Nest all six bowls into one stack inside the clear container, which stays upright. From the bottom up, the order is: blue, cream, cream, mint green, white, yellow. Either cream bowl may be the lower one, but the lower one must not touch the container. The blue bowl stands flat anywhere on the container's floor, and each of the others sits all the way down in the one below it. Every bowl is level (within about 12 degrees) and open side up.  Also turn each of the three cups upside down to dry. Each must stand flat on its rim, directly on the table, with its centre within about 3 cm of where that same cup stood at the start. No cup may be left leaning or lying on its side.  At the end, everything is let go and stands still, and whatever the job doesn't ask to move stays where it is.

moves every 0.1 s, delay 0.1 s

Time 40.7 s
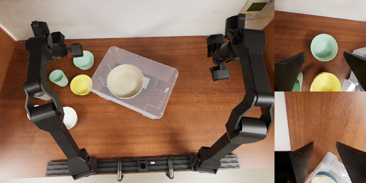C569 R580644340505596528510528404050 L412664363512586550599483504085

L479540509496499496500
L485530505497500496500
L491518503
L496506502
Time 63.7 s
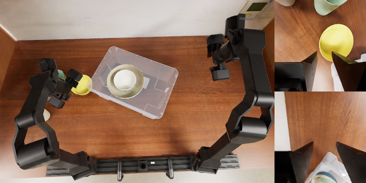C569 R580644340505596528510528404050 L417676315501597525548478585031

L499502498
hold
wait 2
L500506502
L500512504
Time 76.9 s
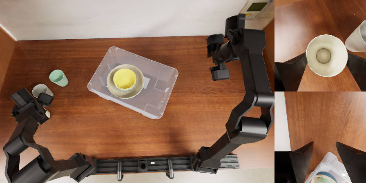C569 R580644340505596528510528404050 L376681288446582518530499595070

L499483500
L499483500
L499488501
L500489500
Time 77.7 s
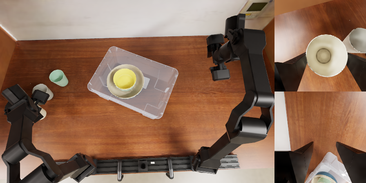C569 R580644340505596528510528404050 L376670288446582518530500595070

L499495500
hold
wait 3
L502502499499501498490
L507508497494505493490
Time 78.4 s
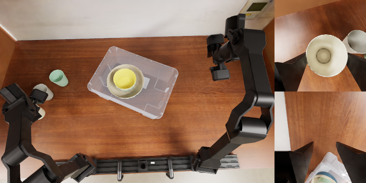C569 R580644340505596528510528404050 L376669287446582518530499595070

L514514494489510486490
L521518491486514481490
L527518488486515477490
L530515487487515476490
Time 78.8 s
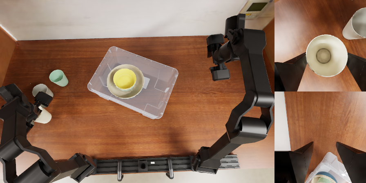C569 R580644340505596528510528404050 L382673284466594511544505590070

L529510487490514477490
L524505490493511481490
L515502493496506487490
L506500497498502495490
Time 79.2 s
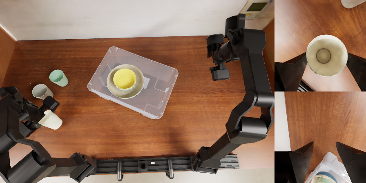C569 R580644340505596528510528404050 L392676279496600502559500580070

hold
hold
hold
hold
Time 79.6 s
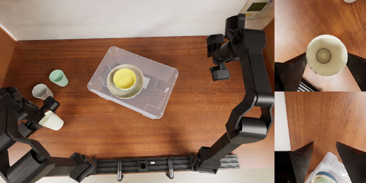C569 R580644340505596528510528404050 L393676279499600501560500580070

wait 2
L500506501
L500512501
L496511504502500502490
L491508507503500504490
L489506508504500505490
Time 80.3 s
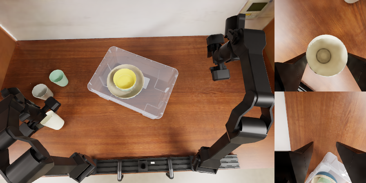C569 R580644340505596528510528404050 L392679280496600503560500580070

L490506507504500504490
L491507506504501505490
L491510506503500505490
L492511506504500505490
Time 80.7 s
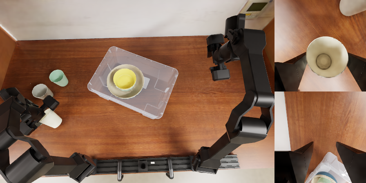C569 R580644340505596528510528404050 L387681284489599510560499580070

L493511506503500504490
L494513505503500504490
L494514504503500505490
L495516503503501505490
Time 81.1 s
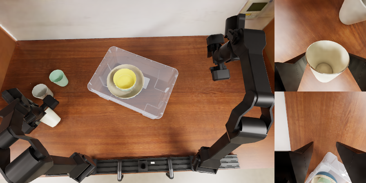C569 R580644340505596528510528404050 L384685287481597515560499580070

L496513503503500504490
L498508502503500504517
L500504501504500505517
L501502499505500507513
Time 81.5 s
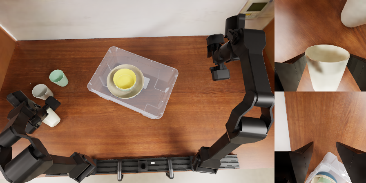C569 R580644340505596528510528404050 L382689288475595520560499580081

L499499500506500508500
L504501496506500507500
L510500493506500507500
L509501494504500505500
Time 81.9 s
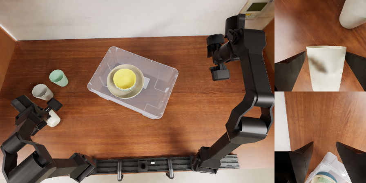C569 R580644340505596528510528404050 L383690287465590527560499580085

L508500494504500505500
L509500493505500507500
L508501494503500505500
L508500495504500505491
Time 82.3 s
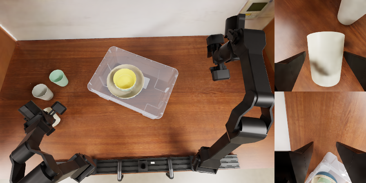C569 R580644340505596528510528404050 L386690284458585533561499580085

L510499493506500507491
L512501491506500508500
L511500492505500508506
L506500495503500504468
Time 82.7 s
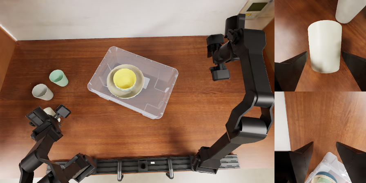C569 R580644340505596528510528404050 L390690282450578539561500580077

L502501498501500501469
L500500500500500500483
L501500500500500500489
L500500500500500500489
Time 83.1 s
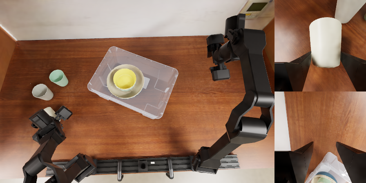C569 R580644340505596528510528404050 L391690281448576540561500580057

L501500500500500500489
L501495499
L500488499
L500484500
L500484501
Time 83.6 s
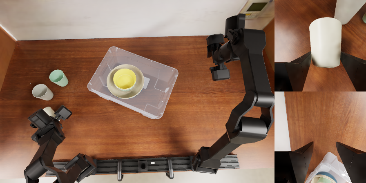C569 R580644340505596528510528404050 L391687281448576540560500580057

L500485500
L500491500
L500491500
L500487500
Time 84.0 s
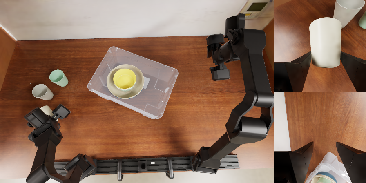C569 R580644340505596528510528404050 L391682281448576540561500580057

L500484500
L500485499
L500485499
L500491500
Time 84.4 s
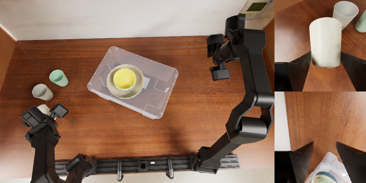C569 R580644340505596528510528404050 L391677281448576540560500580057

L500496501488517509490
L500500500475534519490
L500499500469544524490
L501501500469544524490
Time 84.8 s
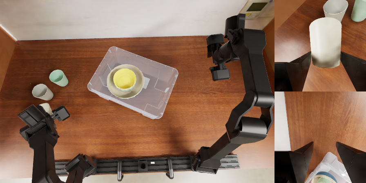C569 R580644340505596528510528404050 L390675280448576540580525555057

L500500500469543524490
L500500500469543524490
L500499501469543524490
L500500501469543524490
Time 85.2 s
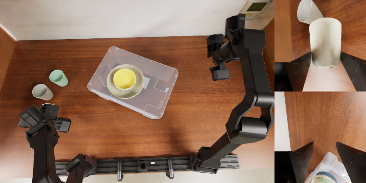C569 R580644340505596528510528404050 L389674280449576540578561484057

L500500500469542523490
L500500499469542523490
L500500500469543524490
L500500500469543524490
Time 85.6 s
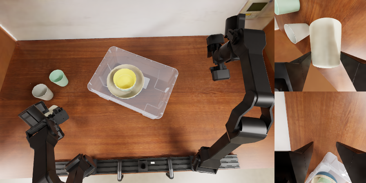C569 R580644340505596528510528404050 L389673282449577540528558424057

L500500500469543524490
L500500500469543524490
L500500500482525514490
L499500500494509505490
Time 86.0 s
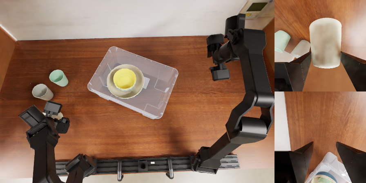C569 R580644340505596528510528404050 L389673283449577539463521410057

hold
hold
hold
hold
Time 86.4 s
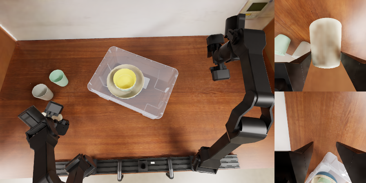C569 R580644340505596528510528404050 L389673283449577539460519410057

L499500501
L496501504500501502490
L491501507501503506490
L486503509501505508490
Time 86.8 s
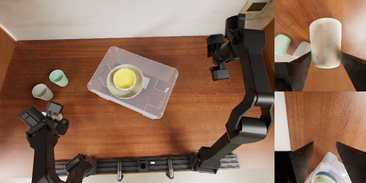C569 R580644340505596528510528404050 L388673284448576540459519411057

L483505510500506510490
L482504510501506511490
L482503509501506513490
L483503507500506513490
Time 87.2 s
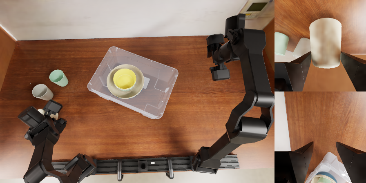C569 R580644340505596528510528404050 L381674288441567545449513415057

L485501506500506513490
L486501504499505512490
L489500502499503510490
L492500501499502508490
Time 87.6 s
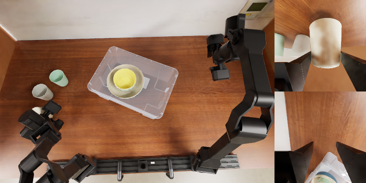C569 R580644340505596528510528404050 L376675290435557550441504419057

L496501500500502505490
L498500500
hold
hold
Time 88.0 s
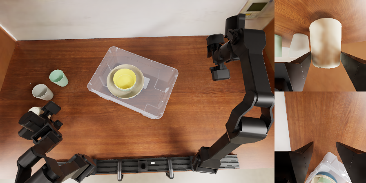C569 R580644340505596528510528404050 L374675290432553552439500420057

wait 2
L500506500
L499512501
L500512500
L500505500500500500514
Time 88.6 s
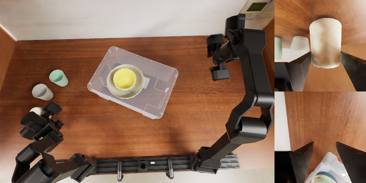C569 R580644340505596528510528404050 L374678290432553552439500421057

L500502500499500500512
L500500500500500500510
hold
hold
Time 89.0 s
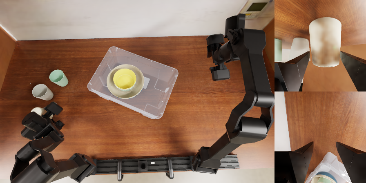C569 R580644340505596528510528404050 L375679290433553552439500421066

hold
hold
L501495500500500500520
L500488500500500500520
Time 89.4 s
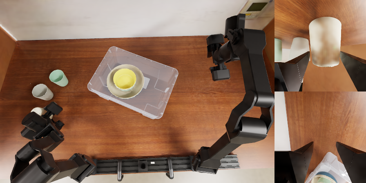C569 R580644340505596528510528404050 L375678290433553552439500421072

L500485500500500500509
L499484499
L500485499
L500485500
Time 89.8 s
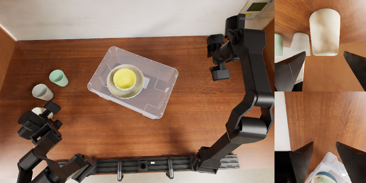C569 R580644340505596528510528404050 L375673290433553552439500421085

L500485500
L500485500
L499484499
L500485500
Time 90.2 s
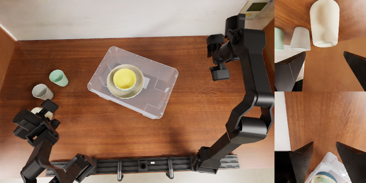C569 R580644340505596528510528404050 L375667290433553552439500421085

L500484500
L500484500
L500491499
L500497499
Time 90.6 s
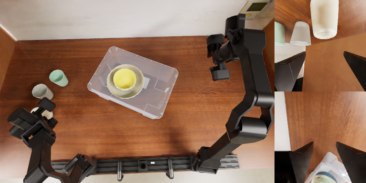C569 R580644340505596528510528404050 L375662290433553552439500421085

hold
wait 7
L499501504499501499500
L499502513497503496500
L499504525493505492500
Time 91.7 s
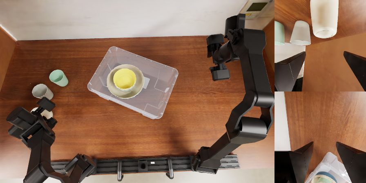C569 R580644340505596528510528404050 L374662291434554551439500421085

L501506534491507489500
L502507538489508488500
L505509538489508488500
L507510535489507489500
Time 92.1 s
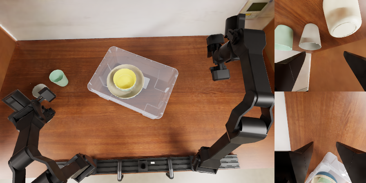C569 R580644340505596528510528404050 L375665304448570549431499427085

L507508528491506491500
L505505517494504494500
L502503507498501498500
L500501502
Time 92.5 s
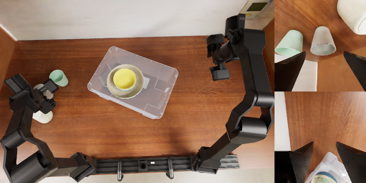C569 R580644340505596528510528404050 L377668314459580544426500433085

hold
hold
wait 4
L498505503
L495510505
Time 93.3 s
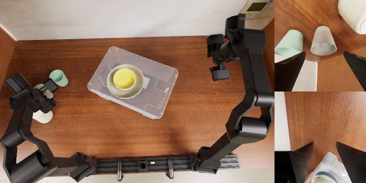C569 R580644340505596528510528404050 L377668314459580544426500432085

L494512507
L493511507
L493511507
L493510507
